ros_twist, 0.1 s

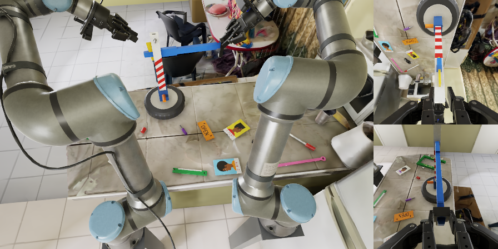R 655 -169 362, -5 71 -70, 100 8 1, 30. L 624 202 439, 6 -73 -68, 100 9 -1, 27. Camera -155 49 945, 56 -3 -83, -9 -100 -3

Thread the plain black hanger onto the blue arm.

right_twist: {linear: {x: -0.003, y: 0.015, z: 0.002}, angular: {x: 0.00, y: 0.00, z: 0.00}}
right_gripper: {position: 0.000}
left_twist: {linear: {x: 0.000, y: 0.000, z: 0.000}, angular: {x: 0.00, y: 0.00, z: 0.00}}
left_gripper: {position: 0.026}
